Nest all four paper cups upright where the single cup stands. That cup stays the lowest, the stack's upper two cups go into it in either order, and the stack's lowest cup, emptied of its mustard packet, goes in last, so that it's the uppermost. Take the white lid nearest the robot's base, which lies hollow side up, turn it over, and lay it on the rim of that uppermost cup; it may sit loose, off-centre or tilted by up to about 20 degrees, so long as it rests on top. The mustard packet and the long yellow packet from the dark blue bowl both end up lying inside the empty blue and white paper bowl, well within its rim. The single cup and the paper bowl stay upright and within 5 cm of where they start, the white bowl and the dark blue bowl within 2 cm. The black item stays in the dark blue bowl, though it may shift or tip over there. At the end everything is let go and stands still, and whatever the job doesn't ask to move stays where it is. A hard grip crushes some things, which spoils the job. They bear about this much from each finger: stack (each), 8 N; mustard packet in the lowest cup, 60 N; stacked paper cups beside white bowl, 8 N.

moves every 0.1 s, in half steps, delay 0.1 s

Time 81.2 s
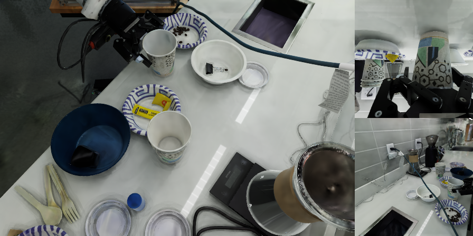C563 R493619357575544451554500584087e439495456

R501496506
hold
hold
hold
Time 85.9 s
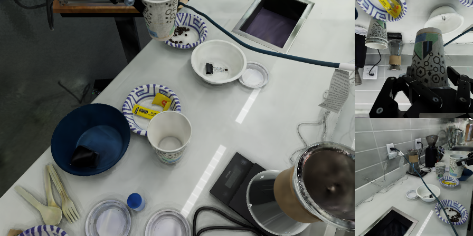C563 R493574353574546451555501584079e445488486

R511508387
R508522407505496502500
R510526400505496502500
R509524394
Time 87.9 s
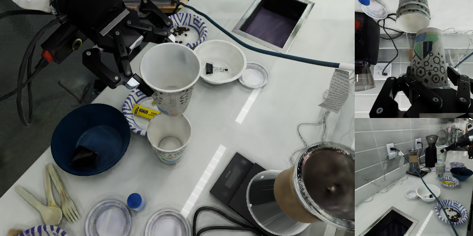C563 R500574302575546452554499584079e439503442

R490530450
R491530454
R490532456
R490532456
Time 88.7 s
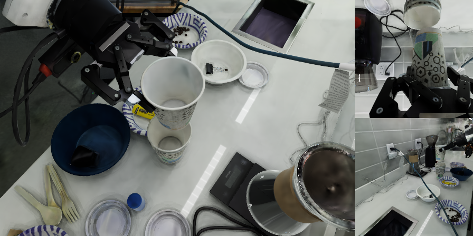C563 R501573297575546452554499584079e439506438

R486532478
R487532479
R490530482
R495520487
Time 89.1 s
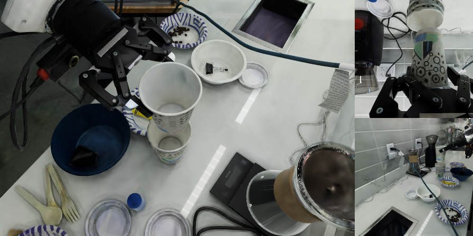C563 R499576295574547452554500584079e439507436

R499510492
hold
R501494502
R500494504
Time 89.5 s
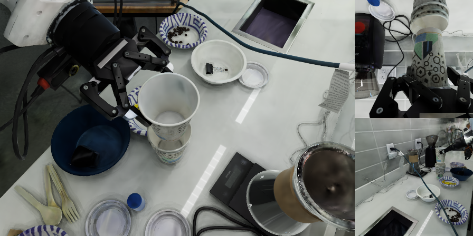C563 R499578294574547453554500584079e439509435

R499496507
R499498507
R499498507
R499498507
R499498507
R499498507
R499498507
R494528507
R488556507
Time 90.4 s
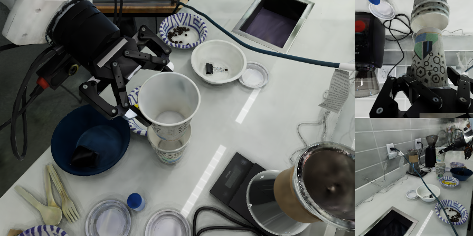C563 R499578294574547452554500584079e439509434

R490580507
R494584501
R498572494
R499562492495500498500
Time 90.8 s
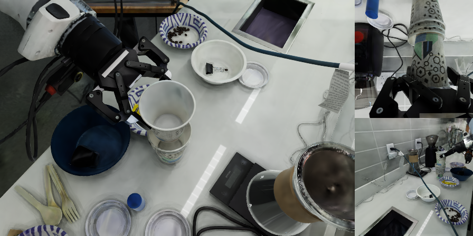C563 R498590296574549455553498585079e439511432

R498550490493502499500
R500540489493502499500
R500530489493502499500
R500528489493502499500
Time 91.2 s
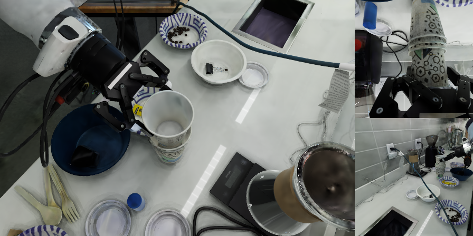C563 R498594296575549455553497585079e438513431

R500526489493502499500
R500526489493502499500
R500528489493504499500
R500528489493504499500
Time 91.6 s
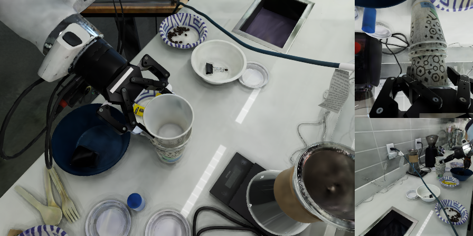C563 R498597296575549455553497585079e438514430

R502524490493502499500
R502518490493502499500
R502512490493502499500
R502508490493502499500
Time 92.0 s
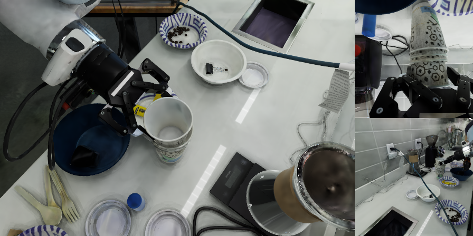C563 R498599297575549455553497585079e438515429

R502508490493502499500
R502508490493502499500
R502508490493502499500
R499506492
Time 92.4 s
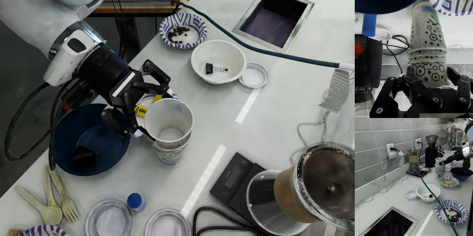C563 R499600296574548454553499585079e438515429

R499502494
R498498494
R500496496
R500494496
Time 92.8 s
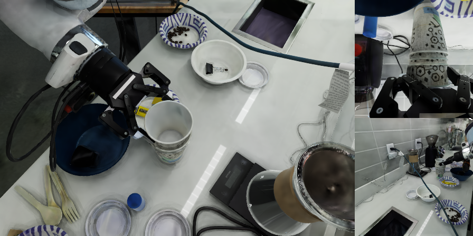C563 R498601296574547453554500584079e437516428

R501496497
R501498497
hold
hold
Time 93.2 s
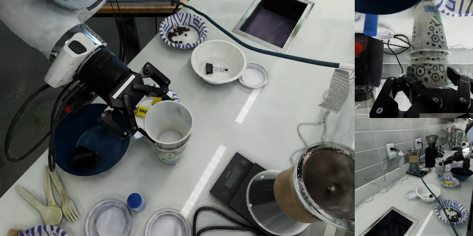C563 R498600295575547453554500584079e437516428

hold
R502500499502500499508
R502500499502500499508
R502500499502500499507
hold
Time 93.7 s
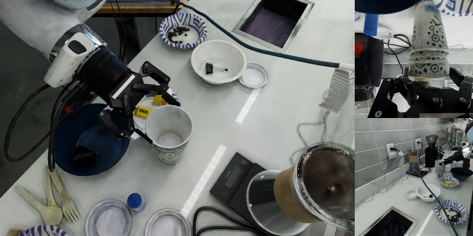C563 R498600295575547452554500584087e437516428

hold
hold
hold
hold
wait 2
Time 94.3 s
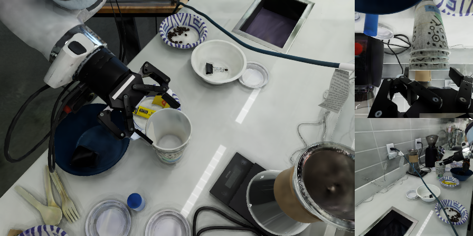C563 R499600295575547452554500584087e438516428

R499506503509500516500
R495512504519500529500
R493520503523500538500
R493522503522502541500
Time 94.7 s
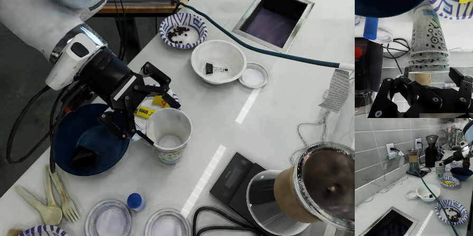C563 R499602295571557457553498585087e440516428

R488528507515502531500
R483532512509502520500
R477534512505502513500
R472538516504502509500
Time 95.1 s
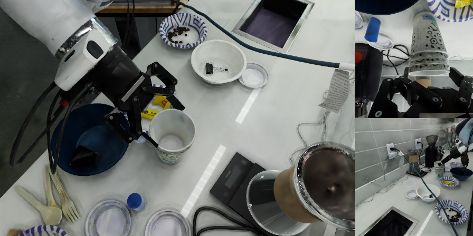C563 R500602295564565460553500585087e444516428

R471540519504500509500
R472544521503500507500
R473544523503500507500
R474542522503500507500
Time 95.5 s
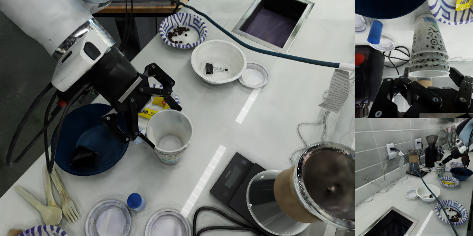C563 R498603295564566460554499584087e444516428

R476542521503500507500
R476540521503500507500
R476538521503500507500
R478538520503500507500
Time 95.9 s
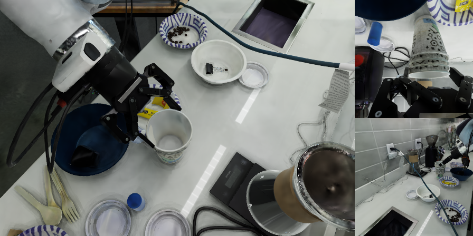C563 R498604295563566460554499584088e444516428

R479534518503500507500
R479532518501500506500
R480528515501500506500
R484524513
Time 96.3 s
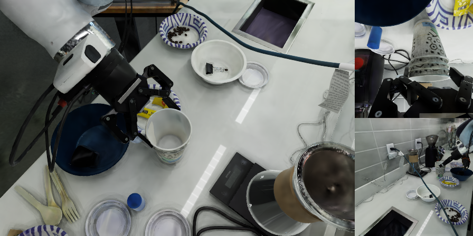C563 R496608297562568461555499584087e444516428

R495500504
R505478496
R506472493
R506474493
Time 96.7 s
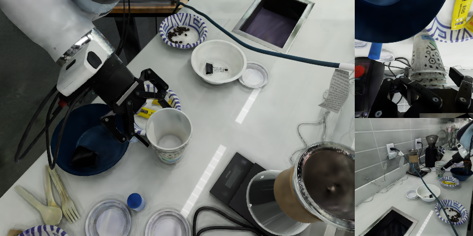C563 R495611298561569461554500584087e444516428

R507480495
R507490497
R506498499
R504502500
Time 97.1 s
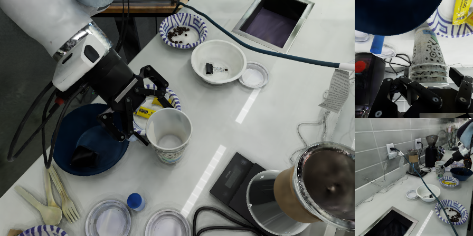C563 R495608297561569460554501584087e444515429

R502502499
R502504499
hold
hold
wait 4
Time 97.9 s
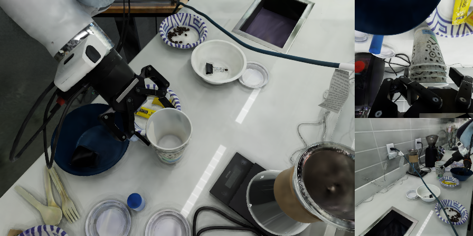C563 R495608298561569460554500584087e444515429

hold
hold
hold
hold
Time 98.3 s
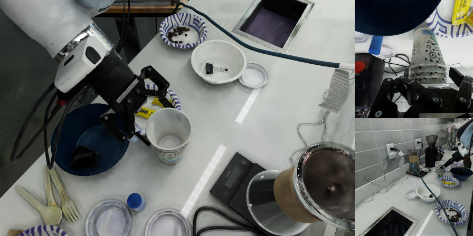C563 R495608297561568461554500584087e444515429

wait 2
R481474532501500508500
R460450565503502516500
R465438587507502527460
R476434602515504535460
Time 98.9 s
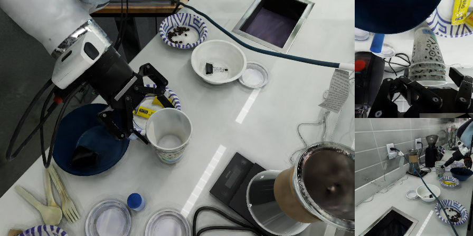C563 R493604301557573462553503585080e445511433

R498438612520506542460
R514444616526506546460
R523452616526508546460
R523454610524510546463
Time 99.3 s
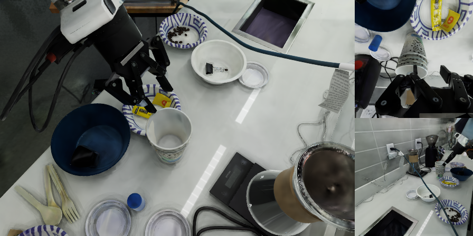C563 R496596312541586470551505586045e448504442

R523458605519510544473
R525460600515510541483
R515470576510510528492
R521474574504508524500
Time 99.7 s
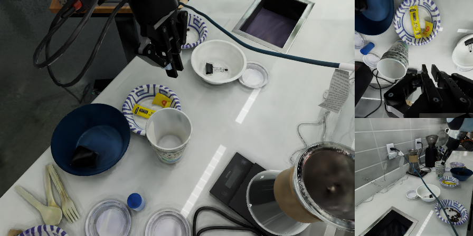C563 R503591325521595478551509586018e452500449

R525478574502508525500
R525482570501508523500
R538480575497508523500
R544480577494508522500
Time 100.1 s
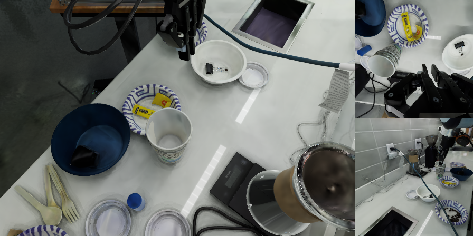C563 R509589333509597478550514585017e455498454

R544480579492506523500
R551482580489506520500
R553482579486506519500
R556484581486506519500
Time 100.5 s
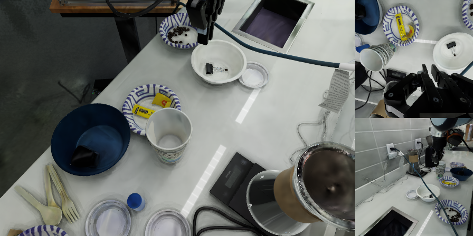C563 R518587342498596473549524584017e457497458

R536488563490506513500
R540490563488504512500
R542490563487504514500
R551492569485504515500
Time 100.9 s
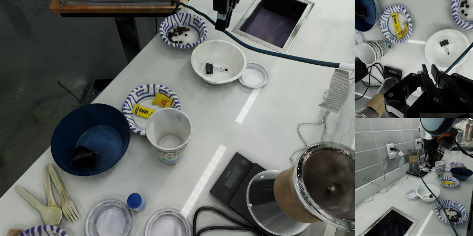C563 R528586350488594467547534582017e460496461

R563498576485504515500
R566506574483504516500
R556512561485504515500
R558528549484506513500
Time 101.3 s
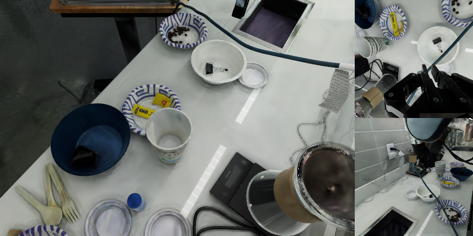C563 R537587359481590461544543579017e464496463

R560540540482506514500
R556540529483504512500
R559550521483504512500
R558558514483504512500
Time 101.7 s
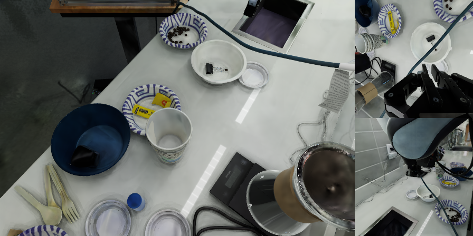C563 R546595365475585454540553575017e471500462

R556560509484504509500
R556568504484504509500
R556572500483504507500
R553570497483504507500
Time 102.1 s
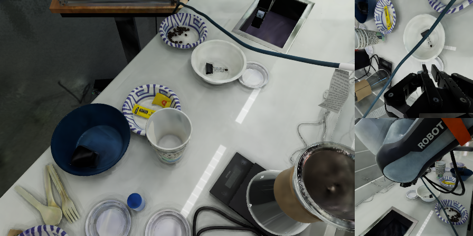C563 R553606367470581449538559571017e479505459

R542552497484502504500
R538544497486502504500
R533534495486502504500
R530526494488502503500
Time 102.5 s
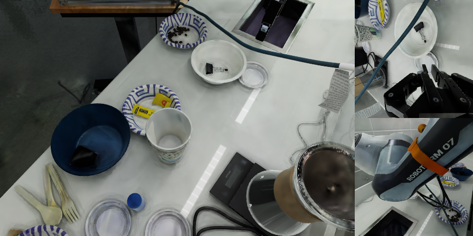C563 R557614367469578446537562569017e484510457

R526522495488502503500e530528494
R523518497488502503500
R520514500490502502500
R519512503492502501500
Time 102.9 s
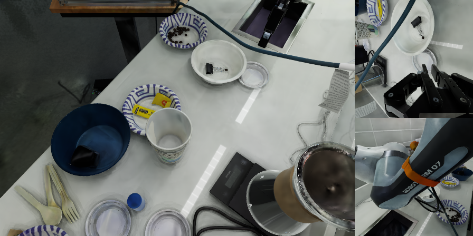C563 R560619365467576443536566567017e488514456

R519510505494502501500
R519510505492502501500
R519510505492502501500
R516506506494502501500
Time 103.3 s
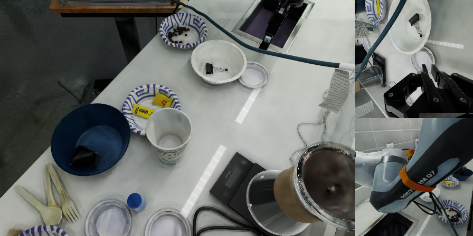C563 R561621365467575442535566566017e490516455

R513500505494502501500
R510494504
R509492505
R508492508
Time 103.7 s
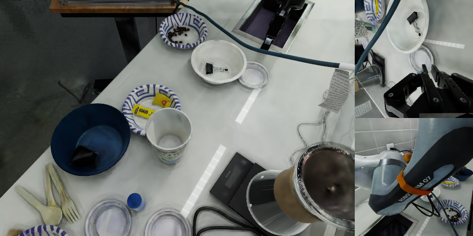C563 R562622365466574442535567566017e491517455

R508492508
R507494506
R503496503
hold
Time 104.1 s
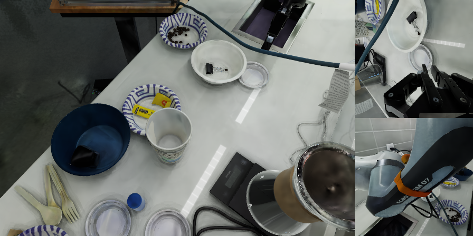C563 R563621366466573441536568564017e491517455

R497500497
R497500497
hold
hold
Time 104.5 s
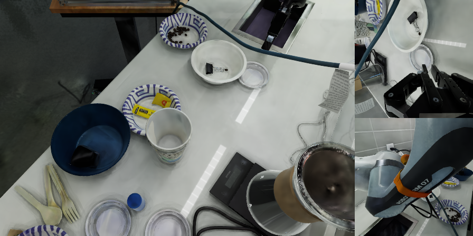C563 R563621366466573441536568563017e492517456

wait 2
R498522496
R496540491
R496538491
R499542487
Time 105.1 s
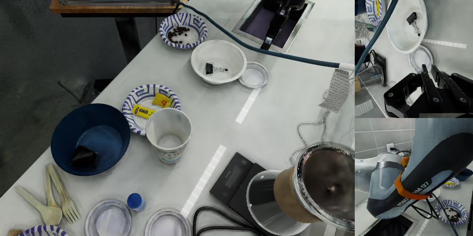C563 R561624366464572441535569563017e492518455

R503540486
R505532485
R504528483
R505524481502498495500
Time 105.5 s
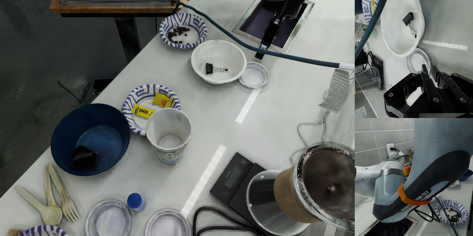C563 R560629364464572441535570563017e494520454

R505520481502498495500
R506520482502498495500
R507522486502498495500
R508524488502498495500
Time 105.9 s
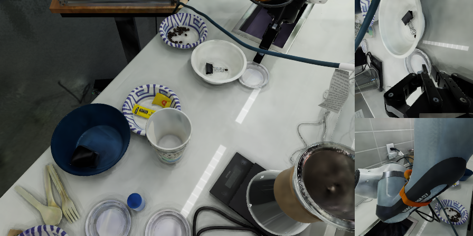C563 R560631363463572441535570563017e495522453

R509522490501498493500
R509518492501496493500
R508512492502496495500
R506508493502498495493
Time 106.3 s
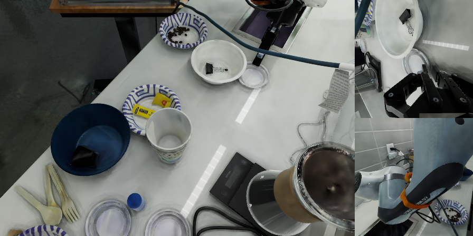C563 R560633363464571440534570563017e495523453

R506506493504498494493
R506506493504498494495
R506506493504498494500
R505504496
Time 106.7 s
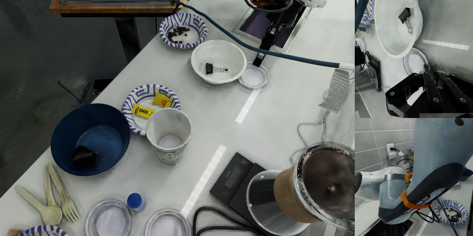C563 R560633362465572440535569563010e495523453

R504504498
R503504503
R502502506
R502502506
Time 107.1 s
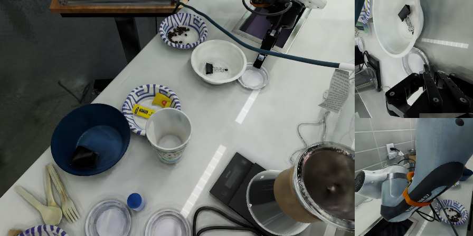C563 R561634361466573441536568564011e494523452

R500502504
R499500503501500502489
R498500501501500502489
R498500501501500502491
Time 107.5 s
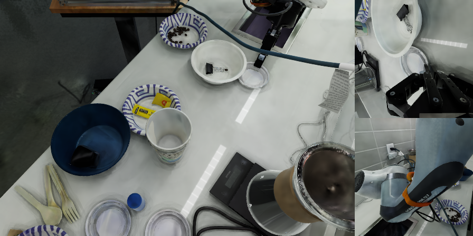C563 R561634362467573441536568564007e494523452

R496500502501500502493
R496500502501500502493
R496500502501500502493
hold
hold
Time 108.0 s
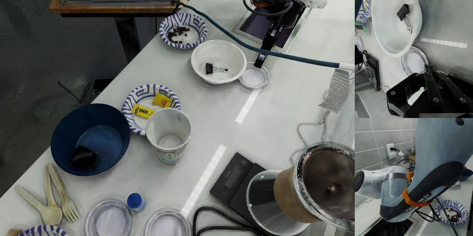C563 R561634362467573441536568564007e494523452

hold
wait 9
R521490504
R542480506502502499493
R565452516508510494493
